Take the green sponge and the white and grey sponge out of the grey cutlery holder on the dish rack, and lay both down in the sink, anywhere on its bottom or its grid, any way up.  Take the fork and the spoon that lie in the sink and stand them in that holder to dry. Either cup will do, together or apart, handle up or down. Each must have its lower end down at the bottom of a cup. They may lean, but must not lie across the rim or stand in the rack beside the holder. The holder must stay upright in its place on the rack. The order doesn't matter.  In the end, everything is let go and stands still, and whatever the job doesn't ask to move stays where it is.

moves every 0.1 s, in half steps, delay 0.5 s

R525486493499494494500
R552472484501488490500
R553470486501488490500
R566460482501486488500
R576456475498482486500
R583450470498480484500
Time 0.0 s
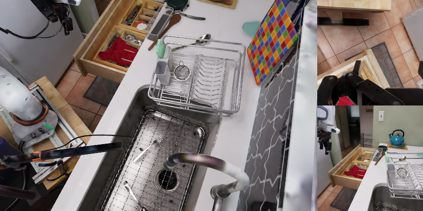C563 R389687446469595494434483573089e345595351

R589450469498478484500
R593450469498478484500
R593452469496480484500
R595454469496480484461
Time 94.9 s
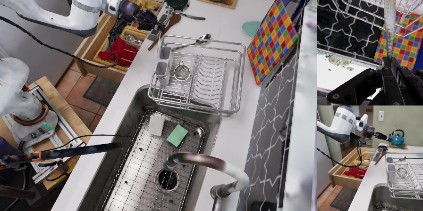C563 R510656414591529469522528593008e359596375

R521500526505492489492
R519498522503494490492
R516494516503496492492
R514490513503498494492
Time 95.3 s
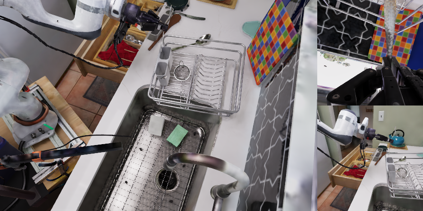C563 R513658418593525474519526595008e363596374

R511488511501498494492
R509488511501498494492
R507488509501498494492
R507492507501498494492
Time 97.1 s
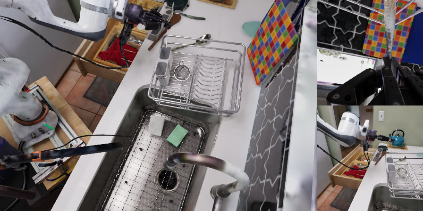C563 R516659421596520479516523596008e368596373

R493566493
R491566493
R491560495
R491544495
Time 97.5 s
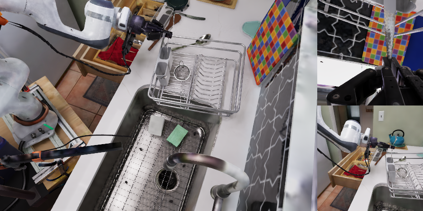C563 R518671419596521479516523596008e375598371

R490530497
R490516497498500500514
R490508497498500500514
R490506497498500500513
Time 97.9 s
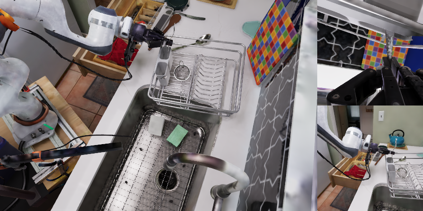C563 R519680417596521479516523596008e381599370

R490506497498500500505
R490506497
R491504495
R493502495
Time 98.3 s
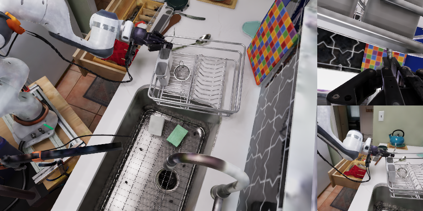C563 R519684417595521479516523596013e384600370

R495498495
R495496495
R498496496
R498496498
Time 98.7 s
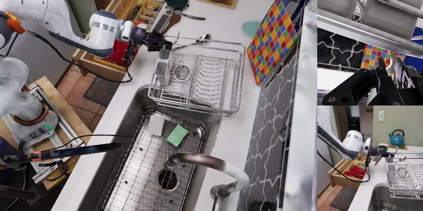C563 R518685418596521479516523596022e384600370

R481488506
R463482514
R434464524500500502516
R411448529500502502516
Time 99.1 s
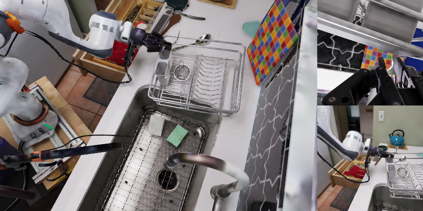C563 R518685417595521479516523596022e383600370

R393422533500500502513
R383404530
R411424516
R442452505
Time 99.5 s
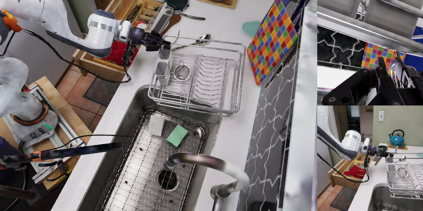C563 R516683418596520479516524596024e380599371

R473486497496500504500
R492510497497500508500
R502516500499500508500
R508510503499500506500
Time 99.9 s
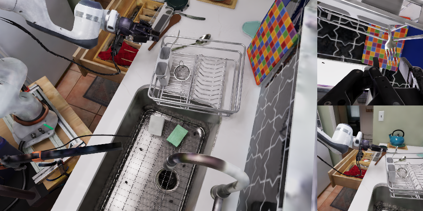C563 R503673423596520479517522596038e365596374

R509506505
R509502507
R507502509
R507500509
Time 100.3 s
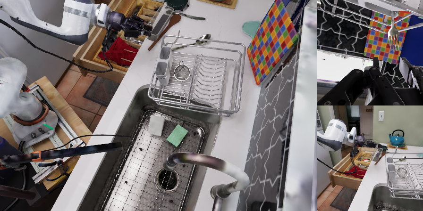C563 R496668423596519479517523596038e353596376

R507498509
R505498505
R502498504
hold
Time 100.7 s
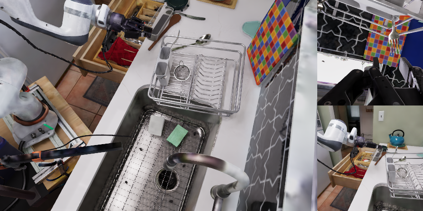C563 R497669422595521478517524596038e354596376

hold
hold
hold
hold
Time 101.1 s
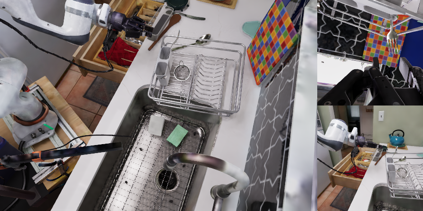C563 R498669423595521478516524596038e355596375

hold
hold
hold
hold
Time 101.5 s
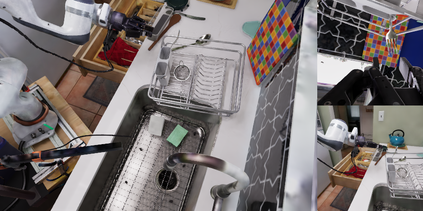C563 R498669423595521479516524596038e355596376

hold
hold
hold
hold
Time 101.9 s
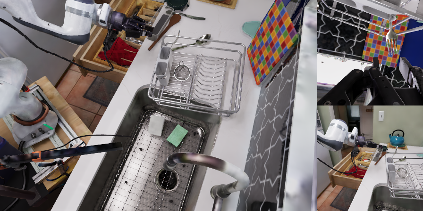C563 R498669423595521479516524596038e355596376

hold
hold
hold
hold
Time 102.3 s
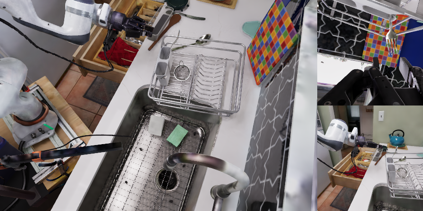C563 R498669423595521479516524596038e355596376

done
